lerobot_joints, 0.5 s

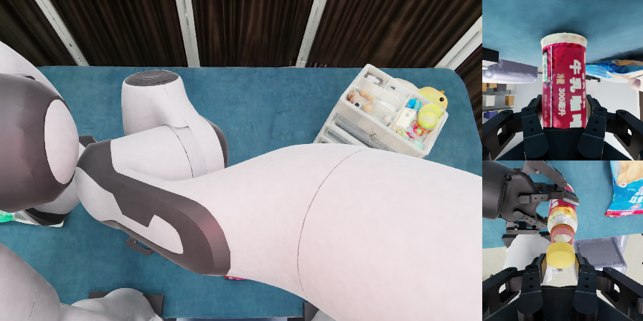R joints 43 -2 10 -136 29 114 -3, 172 141 204, -51 4 -86, -8 -100 0, 35. L joints -11 18 21 -156 -46 101 -46, 171 139 82, -54 -77 -34, 82 -57 -1, 50. Camera 93 8 854, 35 -1 -94, 5 -100 3
{"right_j1.pos": 43.2, "right_j2.pos": -1.8, "right_j3.pos": 10.5, "right_j4.pos": -136.0, "right_j5.pos": 28.6, "right_j6.pos": 114.0, "right_j7.pos": -3.1, "right_grip.pos": 41, "left_j1.pos": -10.7, "left_j2.pos": 18.1, "left_j3.pos": 21.1, "left_j4.pos": -156.5, "left_j5.pos": -46.0, "left_j6.pos": 100.6, "left_j7.pos": -45.6, "left_grip.pos": 59}

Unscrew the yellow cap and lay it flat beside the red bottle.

{"right_j1.pos": 43.1, "right_j2.pos": -2.0, "right_j3.pos": 10.5, "right_j4.pos": -136.2, "right_j5.pos": 28.4, "right_j6.pos": 114.1, "right_j7.pos": -3.1, "right_grip.pos": 0, "left_j1.pos": -10.7, "left_j2.pos": 18.1, "left_j3.pos": 21.3, "left_j4.pos": -156.5, "left_j5.pos": -45.6, "left_j6.pos": 100.6, "left_j7.pos": -45.3, "left_grip.pos": 100}
